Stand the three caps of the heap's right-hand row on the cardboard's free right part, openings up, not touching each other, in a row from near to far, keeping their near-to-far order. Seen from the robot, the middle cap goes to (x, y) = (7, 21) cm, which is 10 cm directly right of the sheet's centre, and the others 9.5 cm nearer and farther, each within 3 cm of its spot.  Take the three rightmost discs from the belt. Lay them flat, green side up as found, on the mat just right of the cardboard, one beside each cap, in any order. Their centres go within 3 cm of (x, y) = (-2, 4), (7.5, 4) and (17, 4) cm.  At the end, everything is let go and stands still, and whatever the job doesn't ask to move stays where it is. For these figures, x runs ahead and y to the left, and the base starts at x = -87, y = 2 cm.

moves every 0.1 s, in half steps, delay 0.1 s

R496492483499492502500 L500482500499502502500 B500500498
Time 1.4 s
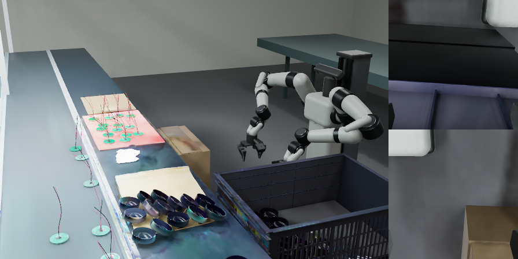C520 R573737778502600501407502463089e599649847 L603736691499600498592501540089e674649661

R483480467500484504500 L499464504499506504500
R479468446502472505500 L499444504496508505500
R472462435503468510500 L497432501496510505500
R476466443501474509500e476474458 L497442501496510505500e519442518
R478466442500474506500e478470459 L498444499496508505500e521440523
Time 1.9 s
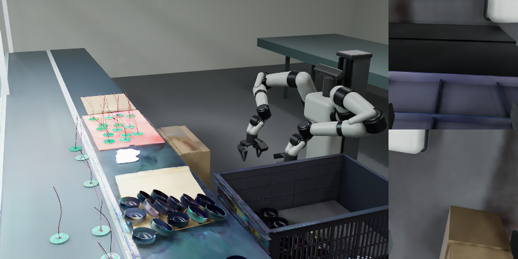C520 R571732768500600503415501447089e595648842 L603726692497600497593504535089e677643663

R468462440501470509500 L494434498495508507500
R472462441501472509500 L488434497494510509500
R475464440501474507500 L498440499495508507500
R472460437501472507500 L497436501495510507500
R473462439499474508500 L497442501496510505500e529456529
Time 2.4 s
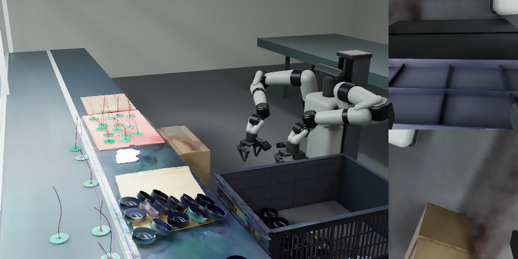C520 R567726755497600503429500429089e590644833 L603712691493600494595509530089e684632667

R476462441501472509496 L496438499495508507500e530456532
R475464440501470507500 L495432496495508507500
R474462442501474509500 L492436499494510509500
R474460442501474509500 L506444491495510507500
R478460437501470507500 L513442488496512505500
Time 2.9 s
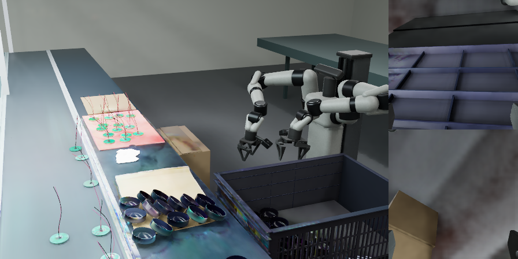C520 R563718741492600503448498414085e586643824 L603697690487599491596515522089e693624674

R476462441499474508500 L511446483496508505500e549480535
R478462442499474508500e492480456 L517452474493510508492e557488540
R477462439501472507500e492478449 L523456464492514510492
R476460441501476509500 L521460463492512510500
R483464439501474507500 L529476455493508508492
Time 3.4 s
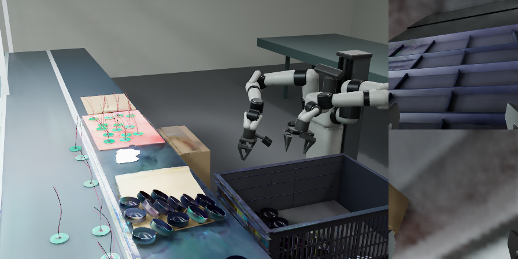C520 R558711728487599501470497405085e583641815 L607686685480597489597521511081e706622682

R480462436501470507500 L535484450493510508492
R477462444500474506500 L536488452493508506500
R482462443501474507494e501480449 L535488451495508507493
R480462438501470507494e503476439 L535490450495512507493
R481460441500474506500 L532490453494508509500
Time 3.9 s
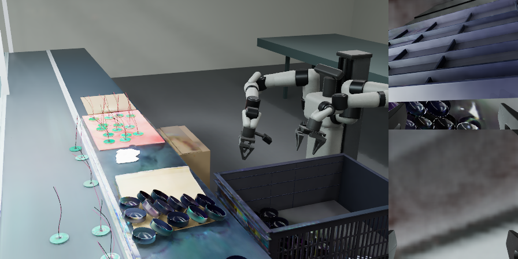C520 R554704714484599499494498400081e582641804 L616682674474595486596527501067e719625689

R487462436500474506500 L532488453493508508492e535528525
R483462441500474506500 L530490458493510506492e529528520
R483466446500476506500e510484442 L525480454493508508495
R493478465500486504500e513478458 L512482475493508506500
R492480471500488504500 L510492480496506505493
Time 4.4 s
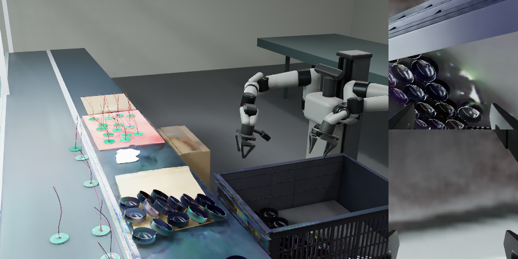C520 R550697701481598496515498401079e582639791 L624681664468594485595531494057e727630695

R492480471500488504500 L512492477496506505493
R493480469499490504500 L512492477496504505500
R492482477499490502500e514484471 L509492482496504505500
R491486484501492503500e516480472 L505492487497504503500
R493484484500494504500 L505492487
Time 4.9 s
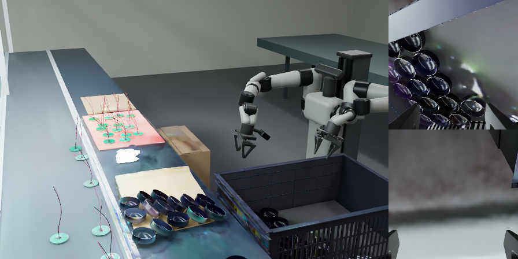C520 R548694696480598494524499403079e584637784 L627680660465592485594534489050e729632697

R500486483499494504500 L504494489497502503500
R500488483499494502500 L504496491
R492488488 L504496491497504503500
R492488488499496502500 L504496491
R496490490e513484484 L501496492
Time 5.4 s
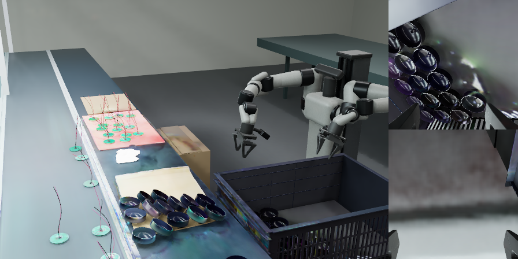C520 R548692693480598493528499404079e586636780 L628680657464592484593535488050e729632697

R496492494e512482487 L500496496
R497490497 L498496499
R500490496 L496496499
R500494496 L496496499
R500494496 L496496499
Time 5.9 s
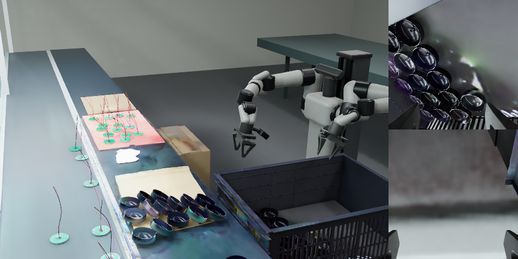C520 R547692692479598494529500404079e587634778 L629680657463592484593535488050e729632697

R499496497
R498496499
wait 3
B505500500
B510500500
B515499500
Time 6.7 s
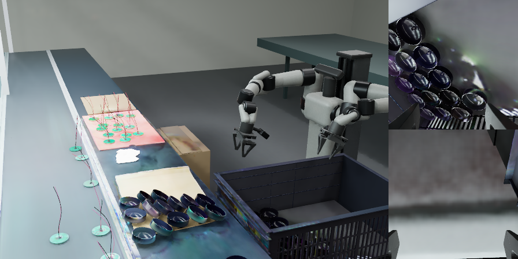C520 R547691692479597494530500404079e587634778 L628679656463591484593535487050e729632697

B518499500
B519499500
B519498499
B519498499
B519498499
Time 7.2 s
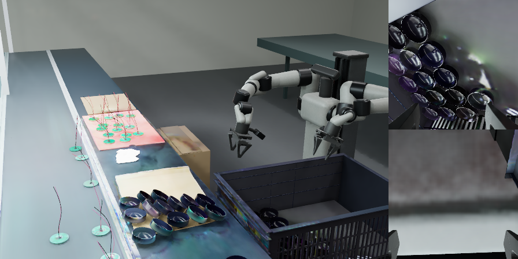C520 R542691690479597494529500404079e582634776 L623679654463591484593535487050e724632695

B519498500
B519498500
B519498499
B519498499
B519498499
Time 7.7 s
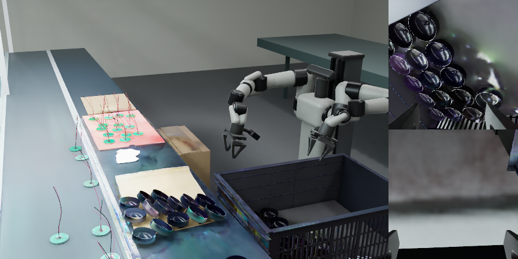C520 R536691688479597494529500404079e576634774 L617679653463591484593535487050e718632694

B519498500
B519498500
B519498499
B519498499
B519498499
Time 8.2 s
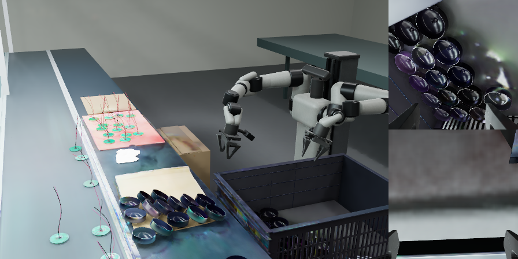C520 R530691687479597494529500404079e570634773 L611679651463591484593535487050e712632692

B519498499
B519498499
B519498500
B519498500
B519498499
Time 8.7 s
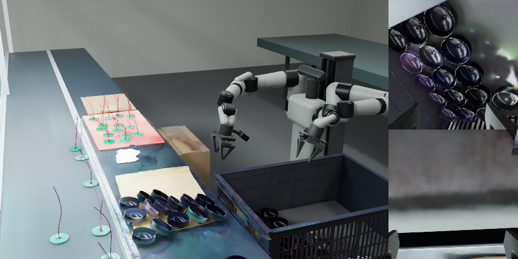C520 R524691685479597494529500404079e564634771 L605679649463591484593535487050e706632690

B519498499
B519498499
B519498499
B519498500
B519498500
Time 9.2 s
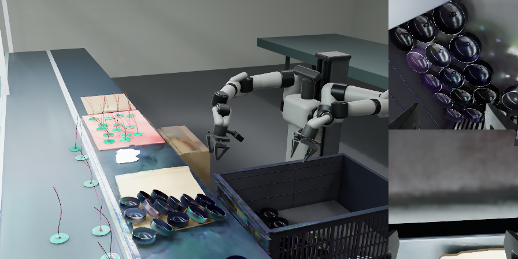C520 R518691683479597494529500404079e559634769 L599679647463591484593535487050e700632688

B519498499
B519498499
B519498499
B519498500
B519498500
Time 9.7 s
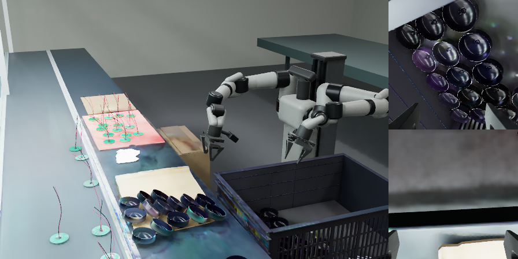C520 R512691682479597494529500404079e553634767 L593679646463591484593535487050e695632686

B519498499
B519498499
B519499499
B519499500
B519498500
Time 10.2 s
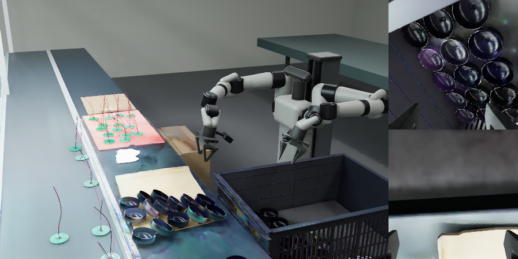C520 R507691680479597494529500404079e547634766 L587679644463591484593535486050e689632684

B519498499
B519498499
B519498499
B519498500
B519498500
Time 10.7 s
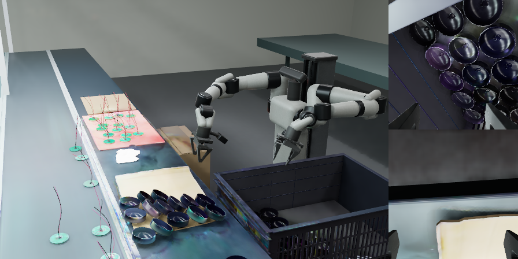C520 R501691678479597494529500404079e541634764 L581679642463591484593535486050e683632682

B519498499
B519498499
B519498499
B519498499
B519498499
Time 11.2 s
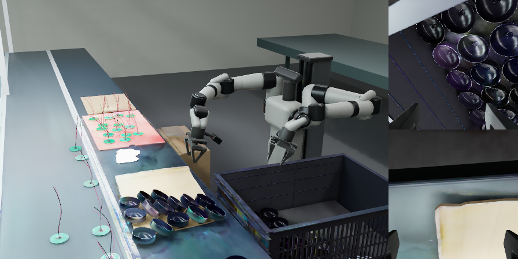C520 R495691677479597494528500404079e535634762 L575679640463591484593535486050e677632680

B519498500
B519498500
B519498499
B519498499
B519498500
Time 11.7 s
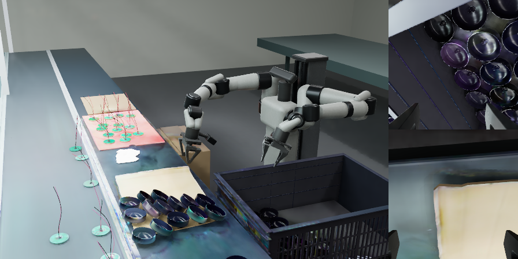C520 R489691675479597494528500404079e529634760 L569679638463591484593535486050e671632678

B519498499
B519498499
B519498499
B519498499
B519498499
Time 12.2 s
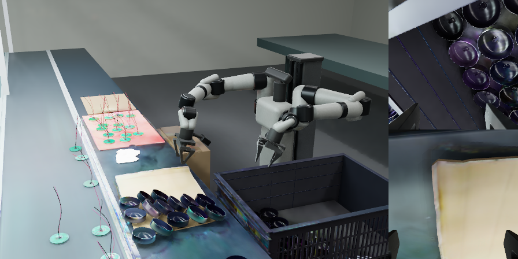C520 R483691673479597494528500404079e524634759 L564679637463591484592535486050e665632677

B519498500
B519498500
B519498499
B519498499
B519499499
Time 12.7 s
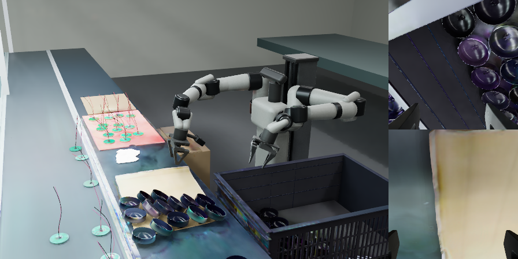C520 R477691672479597494528500404079e518634757 L557679635463591484592535486050e659632675

B519499499
B519498500
B519498500
B519498499
B519498499
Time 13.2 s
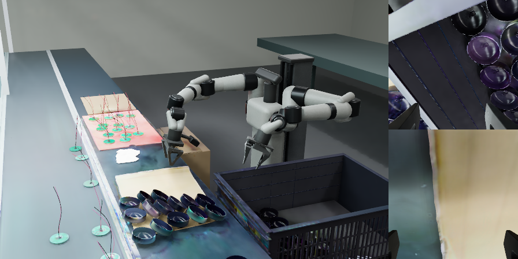C520 R472691670479597494528500404079e513634756 L552679633463591484592535486050e654632673

B519498499
B519498500
B519498500
B519498499
B519498499
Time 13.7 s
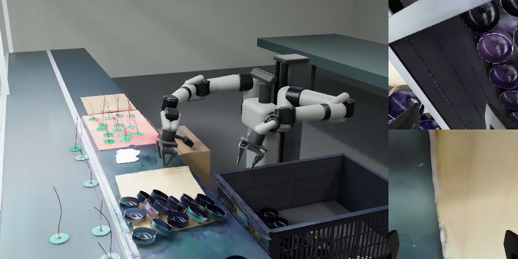C520 R465691668479597494528500404079e506634754 L546679631463591484592535486050e647632671

B519498499
B519498499
B519498499
B519498500
B519498500
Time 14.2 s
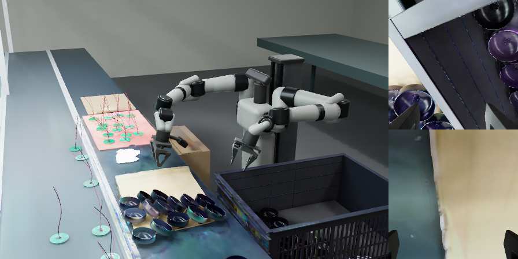C520 R459691667479597494528500404079e500634752 L539679630463591484592535485050e641632669

B519498499
B519498499
B519498499
B519498500
B519498500
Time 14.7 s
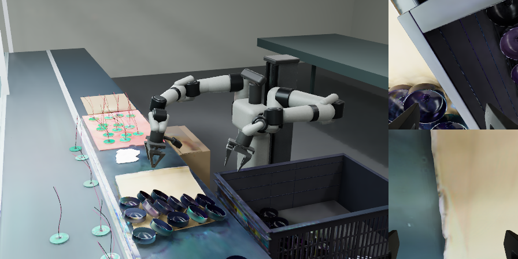C520 R453691665479597494528500404079e494634750 L533679628463591484592535485050e635632667

B519498499
B519498499
B519498499
B519498499
B519498499
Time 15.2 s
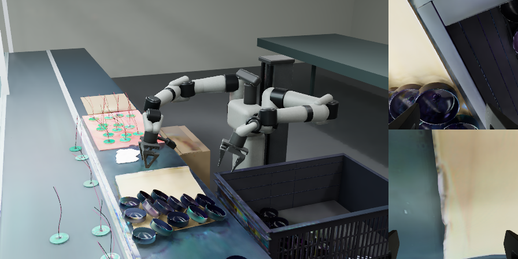C520 R447691664479597494527500404079e489634749 L527679626463591484592535485050e629632665

B519499500
B519499500
B519498499
B519498499
B520498499
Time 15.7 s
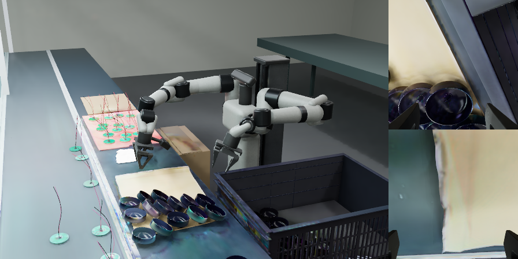C520 R441691662479597494527500404079e483634747 L522679624463591484592535485050e623632663

B520498499
B519498500
B519498500
B519498499
B519498499
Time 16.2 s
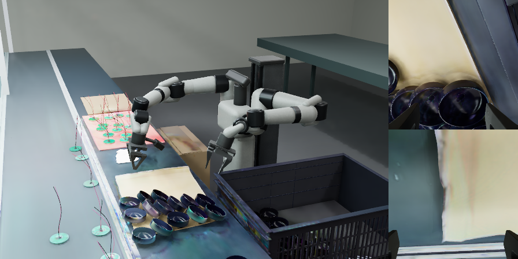C520 R435691660479597494527500404079e477634745 L515679623463591484592535485050e617632662

B519498499
B519498500
B519498499
B519498499
B519498500
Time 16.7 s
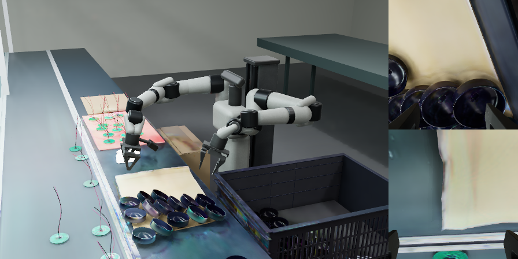C520 R429691659479597494527500404079e471634744 L509679621462591484592535485050e611632660

B519498499
B519498499
B519498499
B519498499
B519498500
